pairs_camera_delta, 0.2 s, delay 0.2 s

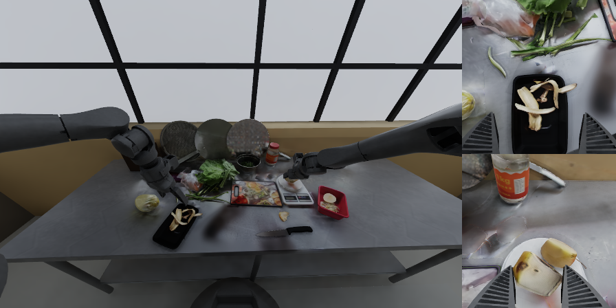R 383 146 828, 15 33 93, 99 -2 -15, 70. L -264 210 604, 6 75 66, 94 18 -29, 119. Base. Camera 672, 0 -84 -54

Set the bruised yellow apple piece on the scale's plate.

R: position x=+5 y=+17 z=+8 rotation rx=-0.2 ry=+0.4 rz=+0.0 grip=-3 | L: position x=+0 y=+0 z=+0 rotation rx=-0.1 ry=+0.0 rz=-0.1 | base forward=+0 left=+0 turn_left=+0.0
